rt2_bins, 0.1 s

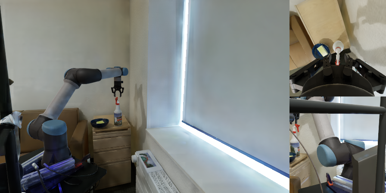R 754 129 327, -1 0 -100, 42 -91 -1, 48. Camera -476 -811 530, 89 44 -14, 45 -89 1

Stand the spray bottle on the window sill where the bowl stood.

0 128 128 125 128 128 128 110
